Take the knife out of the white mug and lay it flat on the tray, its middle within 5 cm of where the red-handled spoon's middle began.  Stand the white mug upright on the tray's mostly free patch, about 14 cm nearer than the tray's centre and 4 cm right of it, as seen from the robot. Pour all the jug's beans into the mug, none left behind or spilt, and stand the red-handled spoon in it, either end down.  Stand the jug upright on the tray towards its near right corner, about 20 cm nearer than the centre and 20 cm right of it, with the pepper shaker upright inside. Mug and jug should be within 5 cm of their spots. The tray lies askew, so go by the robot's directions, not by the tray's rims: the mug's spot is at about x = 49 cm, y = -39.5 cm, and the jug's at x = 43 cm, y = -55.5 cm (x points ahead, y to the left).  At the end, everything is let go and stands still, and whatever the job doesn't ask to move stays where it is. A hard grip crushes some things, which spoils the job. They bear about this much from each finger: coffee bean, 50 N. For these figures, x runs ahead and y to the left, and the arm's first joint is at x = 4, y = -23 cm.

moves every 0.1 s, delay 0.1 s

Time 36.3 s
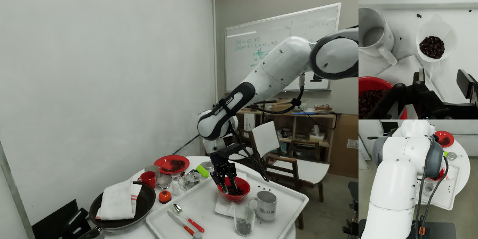C515 R542629408527587459420497441046e596502365

R492517504496499494500
R495513504497499495500
R497510502497499496500
R498510501497499496500
R498510500497499496500
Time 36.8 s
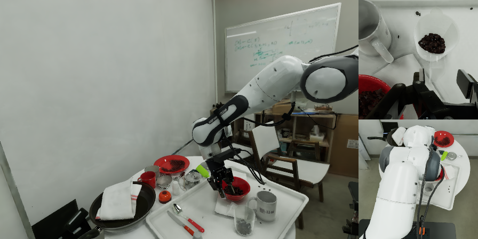C515 R541634409530585456419498441046e594514367

R498511499497499496500
R498509499498499496500
R498506499499499497500
R499503499499499497500
R499500499499499497500
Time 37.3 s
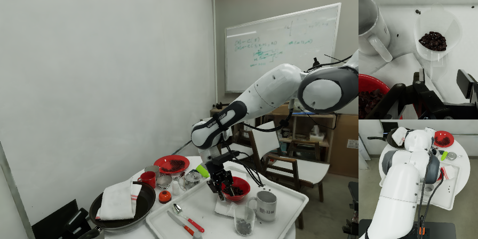C515 R541638409531583454419498441046e594520368

R500499498499499497500
R500499498499499497500
hold
hold
hold
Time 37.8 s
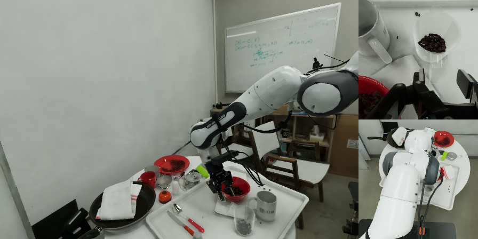C515 R541637408533582453419498441046e594522368

hold
hold
hold
hold
hold
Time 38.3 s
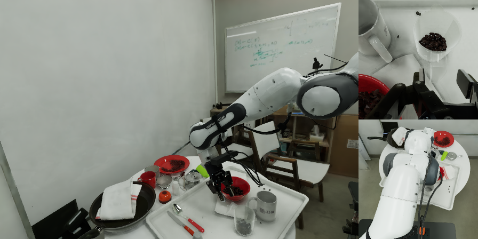C515 R540638408534582454420499440046e594523368

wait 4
R504505497
R506511494
R510518490
R511524488
R510524488
R509522489
R506514492
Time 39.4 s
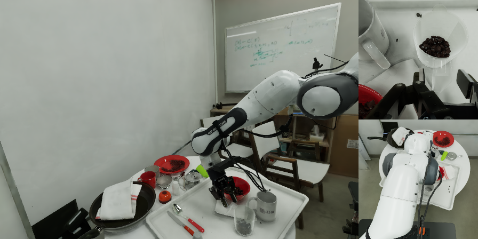C515 R544644405535581453420500440046e593523367

R503508496
R501503498
hold
hold
hold
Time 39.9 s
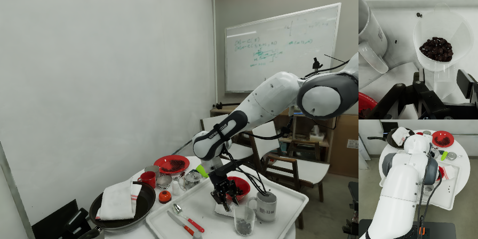C515 R545647404535581453420500440046e593522367

R500499499501500502460
R501498499500500502460
R501498499500499501460
R501498499499499501466
R500499499499500501473
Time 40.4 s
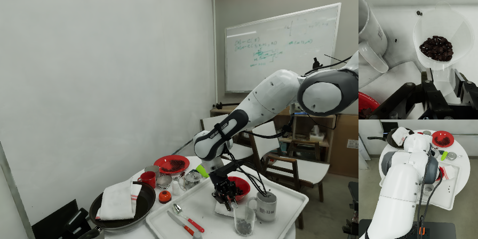C515 R545646404534582454420500440026e593520367

R499500500500500501473
R498490499500499501473
R497480499
R492465496501493501490
R487453492503488502490
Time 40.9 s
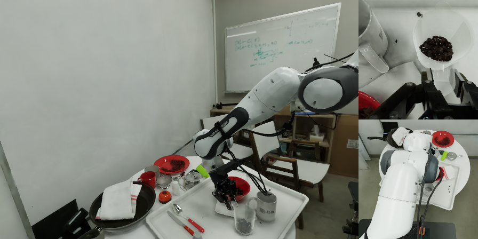C515 R544643404533583455421499439026e593516366

R488453491503487502490
R492458491504487501490
R499473494503491500490
R504488499502494499490
R507498502501497499490
